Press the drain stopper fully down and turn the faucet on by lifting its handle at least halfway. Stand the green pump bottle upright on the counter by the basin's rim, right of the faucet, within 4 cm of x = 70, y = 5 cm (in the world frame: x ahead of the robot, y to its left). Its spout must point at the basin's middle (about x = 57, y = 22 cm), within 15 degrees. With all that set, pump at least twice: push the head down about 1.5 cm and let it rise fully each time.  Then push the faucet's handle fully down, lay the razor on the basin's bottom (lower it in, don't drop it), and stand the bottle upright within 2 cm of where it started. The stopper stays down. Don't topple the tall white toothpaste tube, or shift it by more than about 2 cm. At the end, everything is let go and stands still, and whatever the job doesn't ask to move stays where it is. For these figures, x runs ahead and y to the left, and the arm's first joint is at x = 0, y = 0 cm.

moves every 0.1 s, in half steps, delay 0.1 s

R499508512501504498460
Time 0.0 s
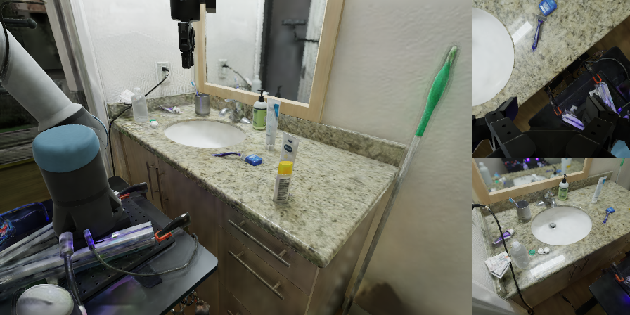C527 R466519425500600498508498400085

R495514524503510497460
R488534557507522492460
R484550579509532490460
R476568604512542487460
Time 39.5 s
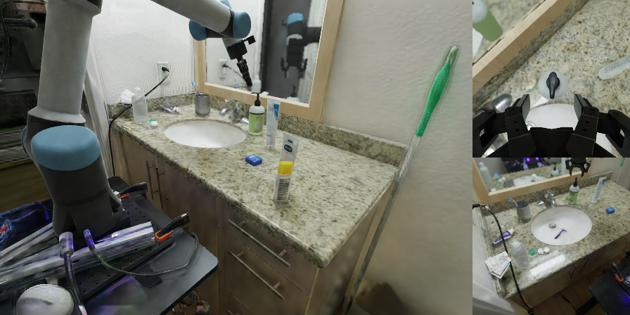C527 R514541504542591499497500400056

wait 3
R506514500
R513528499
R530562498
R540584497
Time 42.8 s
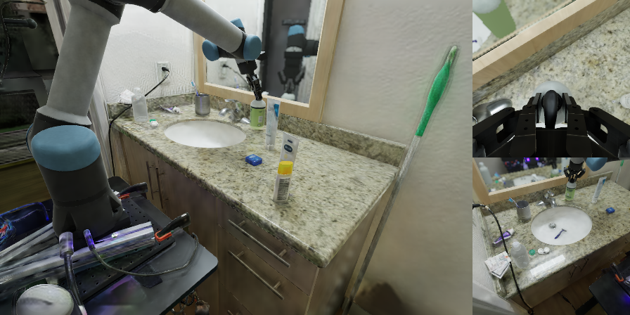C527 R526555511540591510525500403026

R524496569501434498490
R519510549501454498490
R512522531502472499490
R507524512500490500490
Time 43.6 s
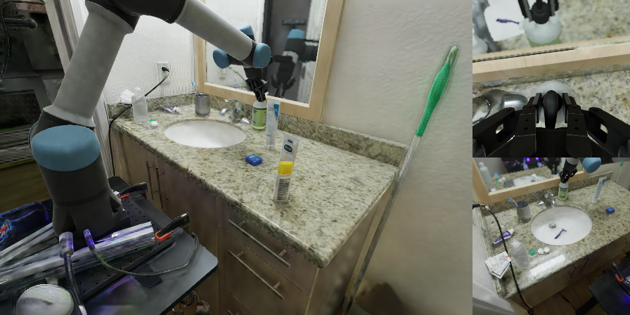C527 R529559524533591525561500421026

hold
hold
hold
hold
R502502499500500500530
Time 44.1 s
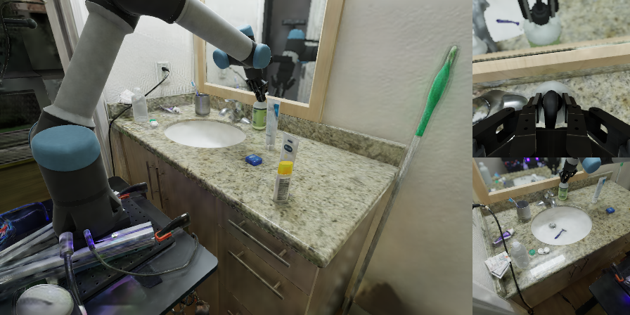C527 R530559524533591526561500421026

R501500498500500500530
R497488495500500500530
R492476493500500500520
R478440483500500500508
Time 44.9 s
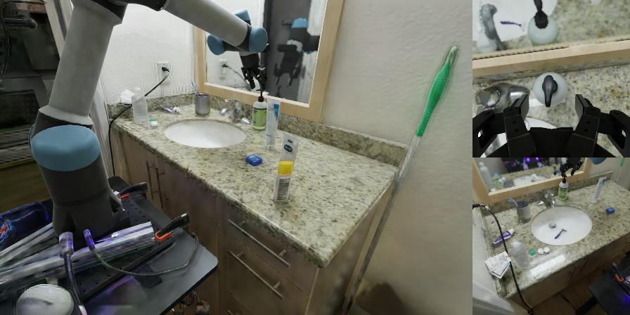C527 R523545518533591525561500420065

R436412442502500501514
R450438456
R465456471
R482478489
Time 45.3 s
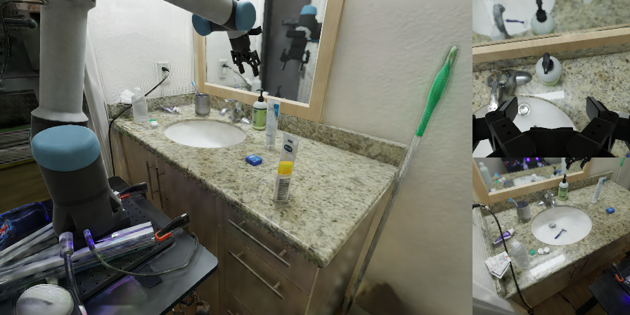C527 R514532508533591526561500420085

R491486495
R496492499
R496492501
R496492501
R498492501
R498494499
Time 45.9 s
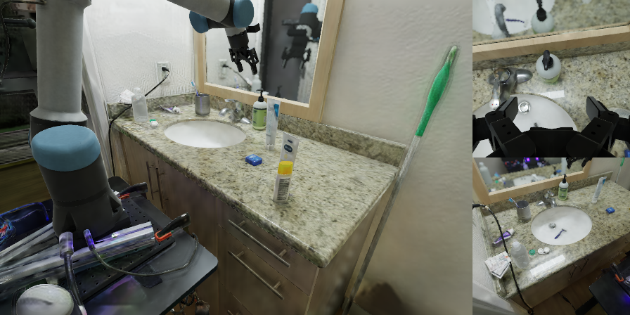C527 R512530507533591526560500420085

R498496499
hold
hold
hold
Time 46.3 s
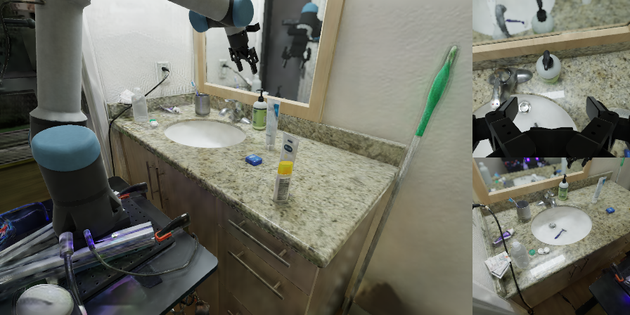C527 R512530507533591526561500420085

hold
hold
hold
hold
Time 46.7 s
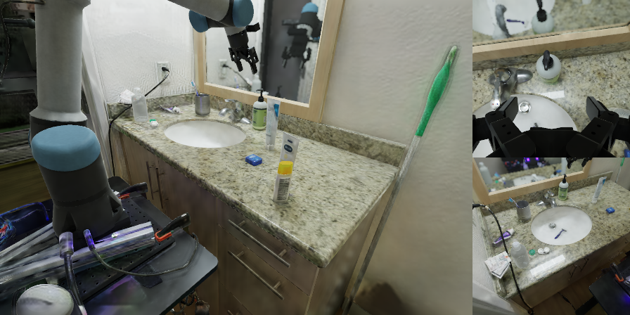C527 R512530507533591526561500420085

hold
hold
hold
hold
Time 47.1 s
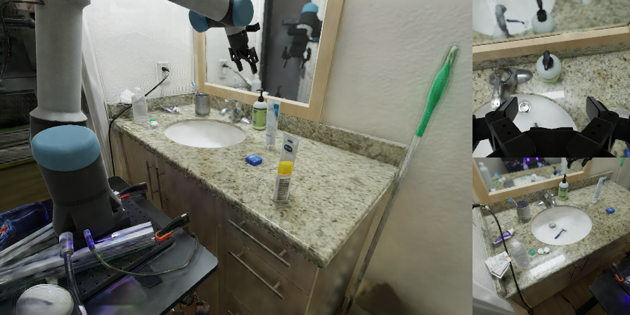C527 R512530507533591526561500420085

hold
hold
hold
hold
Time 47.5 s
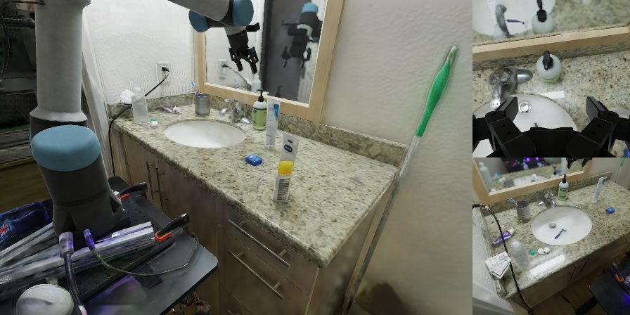C527 R512530507533591526561500420085

done
